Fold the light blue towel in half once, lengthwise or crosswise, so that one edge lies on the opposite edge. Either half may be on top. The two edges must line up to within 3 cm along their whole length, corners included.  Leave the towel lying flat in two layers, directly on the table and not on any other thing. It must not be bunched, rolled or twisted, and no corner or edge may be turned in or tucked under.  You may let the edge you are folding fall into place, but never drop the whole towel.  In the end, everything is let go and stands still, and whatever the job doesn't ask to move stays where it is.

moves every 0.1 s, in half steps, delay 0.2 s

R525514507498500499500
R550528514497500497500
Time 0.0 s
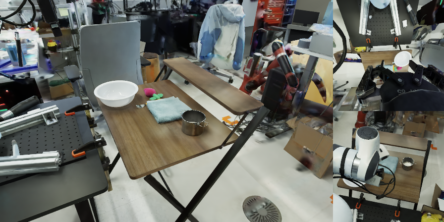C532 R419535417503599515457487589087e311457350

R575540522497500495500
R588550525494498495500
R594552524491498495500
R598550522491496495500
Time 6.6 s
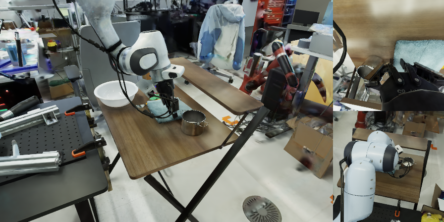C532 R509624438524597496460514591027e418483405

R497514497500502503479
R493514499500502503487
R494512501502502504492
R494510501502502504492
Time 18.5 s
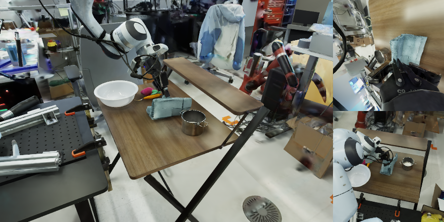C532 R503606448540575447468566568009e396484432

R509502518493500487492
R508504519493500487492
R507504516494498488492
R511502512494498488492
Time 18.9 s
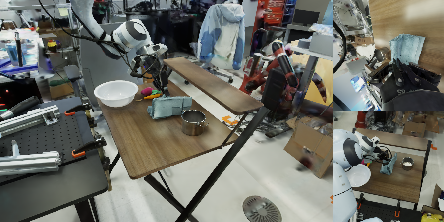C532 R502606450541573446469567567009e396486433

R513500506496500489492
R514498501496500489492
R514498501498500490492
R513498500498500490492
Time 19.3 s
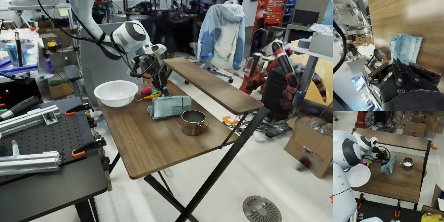C532 R502606452542572445469568566009e395487434

R510498500496498492492
R507500501498498493492
R503500503
hold
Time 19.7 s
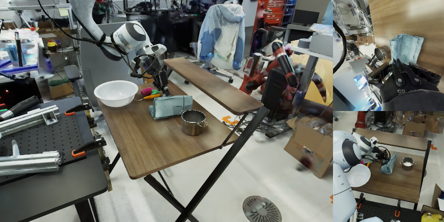C532 R503606451545570444472570565009e395488435

hold
hold
hold
hold
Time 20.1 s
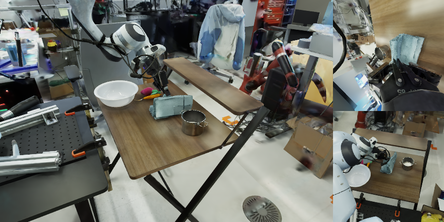C532 R503606452545569444472571565009e395488436

hold
hold
R494508513
R489516527
R488514524
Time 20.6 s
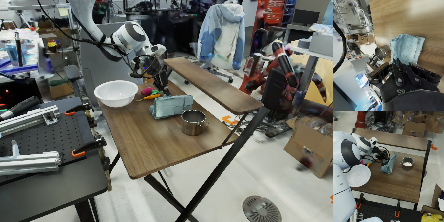C532 R503606452546569444472571565009e394489436

R486520530
R487522528
R486524527
R488518518
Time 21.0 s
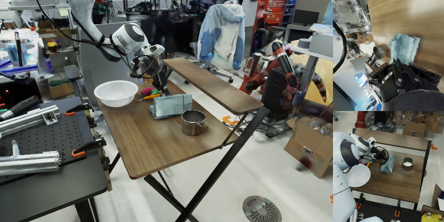C532 R502608456547570445471570565009e394490437

R489518514
R488516511499506502492
R487516513499506504492
R486516514499506504492
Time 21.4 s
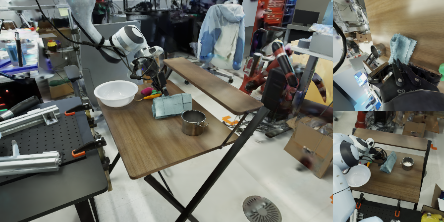C532 R502610459548569446471570565009e394492438

R484518513499506504492
R484516510499508504492
R486512504500508503492
R488510503500508503492
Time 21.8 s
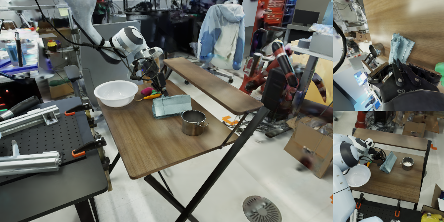C532 R501612461548569446470571564009e394493438

R487506500499508504492
R487506500499508504492
R487504500499508504492
R490506502500504503492
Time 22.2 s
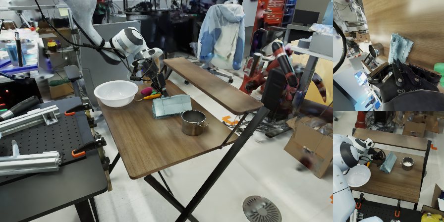C532 R501612461547569445472571565009e394494439

R494504501
R497502497
hold
hold
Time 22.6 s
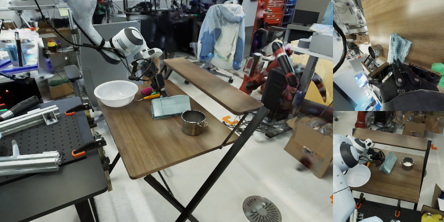C532 R500613461546569445472570565009e394495439

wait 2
R500500500500500503520
R500500500500500503520
R500500500499500502519
R503498500499500502510
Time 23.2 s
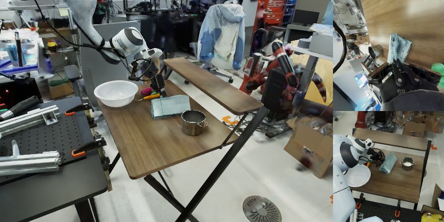C532 R499613461545570444472570565018e394495439

R502500501
hold
hold
hold
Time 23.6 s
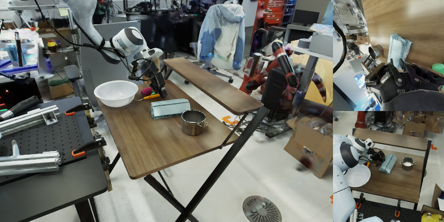C532 R500613461545570444472570565028e394495439

hold
hold
hold
hold
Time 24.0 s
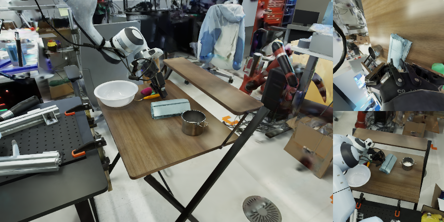C532 R500613461545570444472570565028e395495439

R491486511503500503500
R480472522506500505500
R472464529516502515500
R465456531524504524500
R462452528529504531500
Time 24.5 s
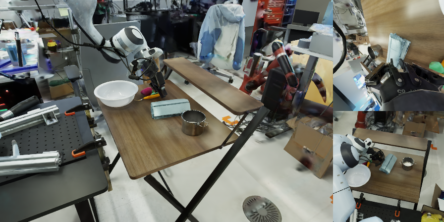C532 R498612465542573447469567568028e395493437

R463450524534504535500
R458456520534504538500
R452462518534504538500
R445468520532504536500
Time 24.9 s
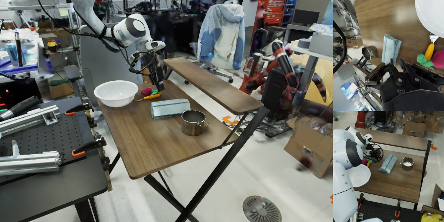C532 R495607470529586457462551577028e398487432

R441474522532504536500
R438480522532504536500
R437486521534504535500
R439494518532504533500
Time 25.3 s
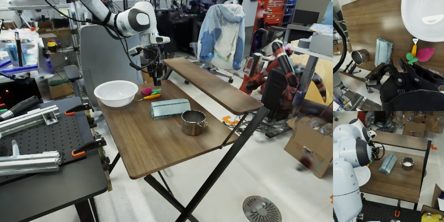C532 R489604475511596473457529585028e403482425

R442502515531502532500
R454502506521502525500
R459506503518502522500
R463508501516502518500
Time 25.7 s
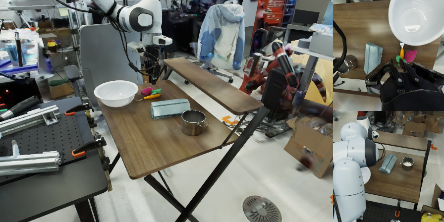C532 R484604480493599490455506589028e406480420

R465510502515502517500
R470512499513502516500
R473516499512502514500
R476518498510502513500
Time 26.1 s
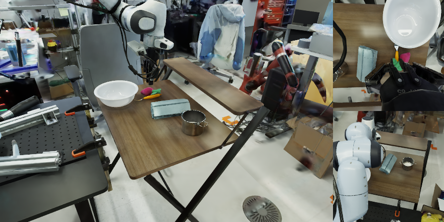C532 R480605482484599499456494590028e409481417

R477522500510502513500
R480522499508502512500
R484516497505502509500
R488512496
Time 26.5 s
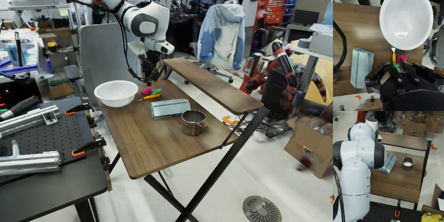C532 R478607483477597505457485589028e411481415

R491508495
R493506497
R494506498
R495506496
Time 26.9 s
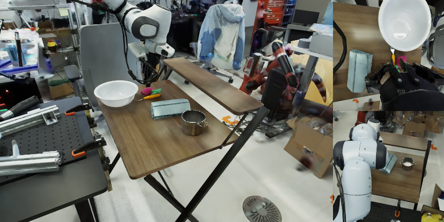C532 R477608483475597507458483589028e412482414

R497506495
R497504495
R498502496
hold
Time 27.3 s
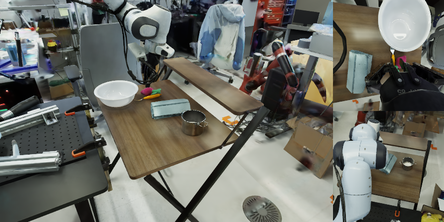C532 R477608482475597507458483589028e412482414

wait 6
R489520501499500502500
R477542507500498503500
R474562513501496506500
R478572518502496504500
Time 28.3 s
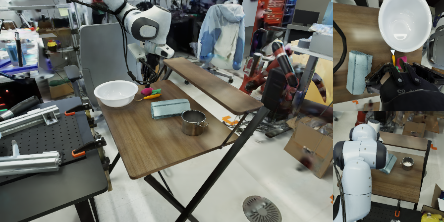C532 R475610482474596506458483589028e413483414

R488562521
R500554523
R507544523506498499500
R511536524507498498500
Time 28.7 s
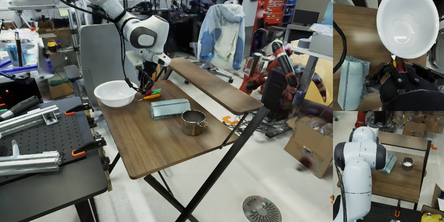C532 R471619481471596504458483589028e414487416

R513532526507498498500
R512530523505498497500
R512528523505498497500
R512526523505498497500
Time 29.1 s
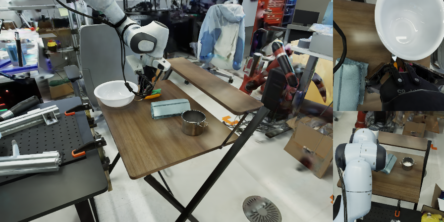C532 R471624482470595504458483589028e415490417

R511526522505498497500
R512526520505498497500
R512522520505498497472
R512516520505498497472
